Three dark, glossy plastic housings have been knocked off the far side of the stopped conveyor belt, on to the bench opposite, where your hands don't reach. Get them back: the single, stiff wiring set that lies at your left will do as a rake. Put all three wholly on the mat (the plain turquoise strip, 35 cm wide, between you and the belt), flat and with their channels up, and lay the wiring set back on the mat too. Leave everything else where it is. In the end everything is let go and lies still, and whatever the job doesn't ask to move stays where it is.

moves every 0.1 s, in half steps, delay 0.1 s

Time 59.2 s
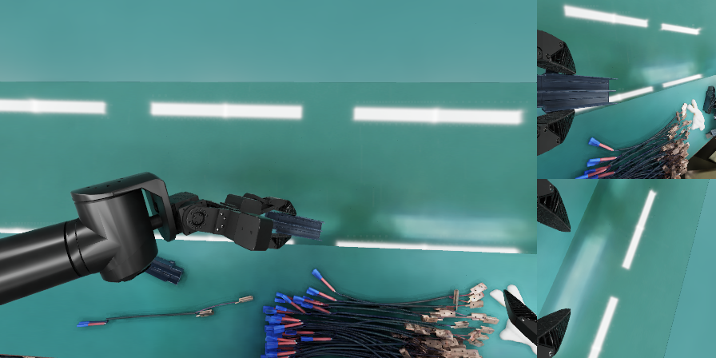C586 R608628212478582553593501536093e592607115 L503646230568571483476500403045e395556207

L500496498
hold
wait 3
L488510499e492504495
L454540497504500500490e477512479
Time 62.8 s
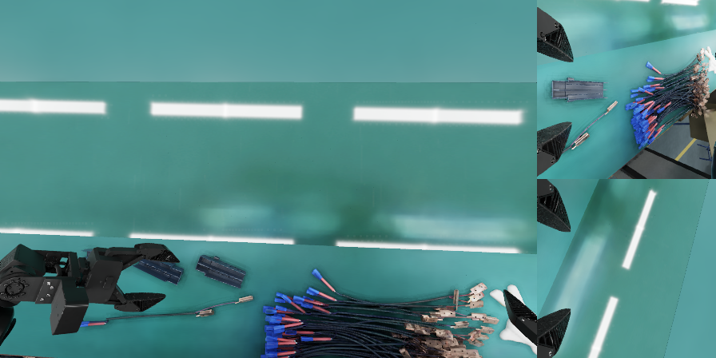C586 R608628212478582553593501536093e592607115 L441643201566571474464500407076e364558149

hold
hold
hold
hold
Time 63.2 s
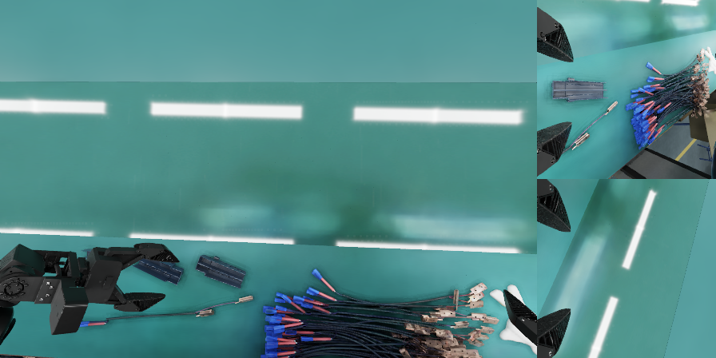C586 R608628212478582553593501536093e592607115 L441643201566571474464500407076e364558149

hold
hold
hold
hold
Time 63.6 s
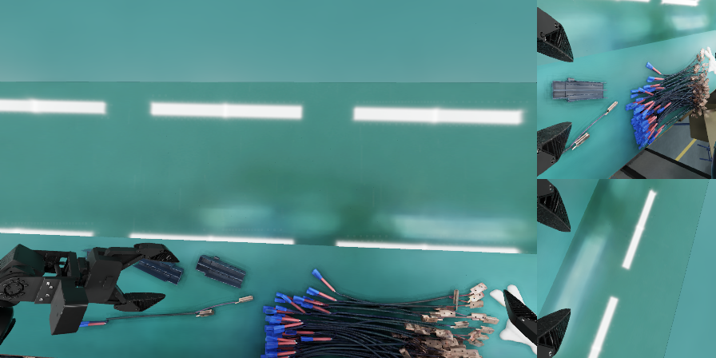C586 R608628212478582553593501536093e592607115 L441643201566571474464500407076e364558149

done
